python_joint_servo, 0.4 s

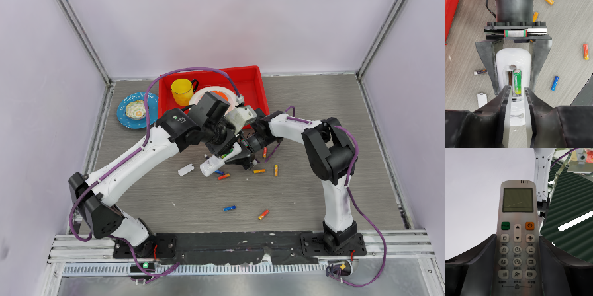R joints 30 120 79 -47 -84 93, 242 37 176, -50 86 -10, -87 -50 0, 47. L joints -47 86 89 -55 6 11, 240 27 237, 33 -52 -79, -86 -50 -2, 16. Camera -176 18 947, 50 3 -86, -1 -100 -4
right.servo_j([0.530, 2.086, 1.384, -0.824, -1.463, 1.620])
right.gripper.move(0.047)
left.servo_j([-0.821, 1.505, 1.558, -0.965, 0.107, 0.189])
left.gripper.move(0.016)

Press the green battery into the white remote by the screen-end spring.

right.servo_j([0.530, 2.086, 1.384, -0.824, -1.463, 1.619])
right.gripper.move(0.036)
left.servo_j([-0.784, 1.297, 1.186, -0.439, 0.205, 0.152])
